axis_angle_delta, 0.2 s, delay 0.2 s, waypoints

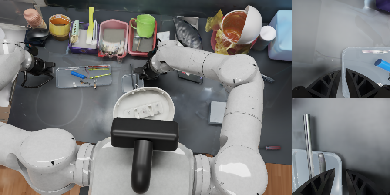R 392 41 16, -6 39 -92, 17 -90 -39, 16. L 378 447 49, 15 -21 -97, 18 -95 24, 17. Camera -2 -8 1165, 26 2 -96, 9 -100 0

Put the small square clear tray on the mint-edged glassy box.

right position: -0.1 -0.1 -0.1; rotation: -0.81 0.31 0.50 0.2; gripper: 0.0
left position: 0.0 0.0 0.0; rotation: -0.74 -0.32 -0.59 0.2; gripper: 1.8
